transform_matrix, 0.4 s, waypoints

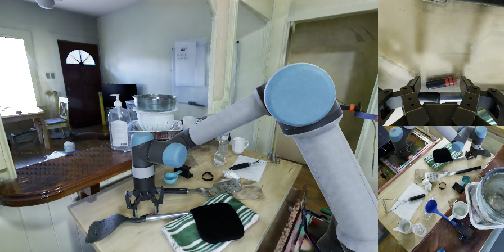R 579 316 23, -6 4 -100, -56 -83 0, 61. Camera 93 646 525, 62 -73 -28, -76 -65 2
matrix: 0.825 -0.562 -0.060 0.579 -0.560 -0.827 0.042 0.316 -0.073 -0.001 -0.997 0.023; gripper: 0.061

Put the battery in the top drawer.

matrix: 0.822 -0.566 -0.059 0.579 -0.564 -0.825 0.042 0.315 -0.073 -0.001 -0.997 0.021; gripper: 0.044
